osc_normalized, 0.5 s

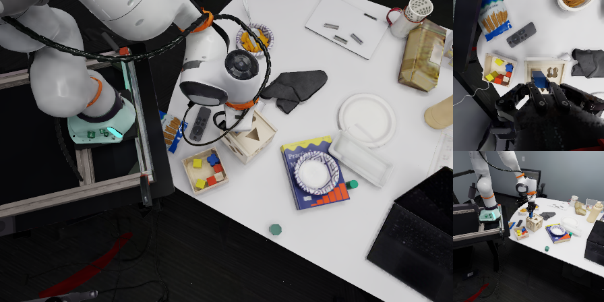R 390 -138 200, 1 0 -100, 88 48 0, 30. Camera 287 -425 1054, 5 24 -97, 97 -23 0

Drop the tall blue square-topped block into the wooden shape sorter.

[0.002, 0.000, -0.067, -0.001, -0.001, 0.016, 0.99]
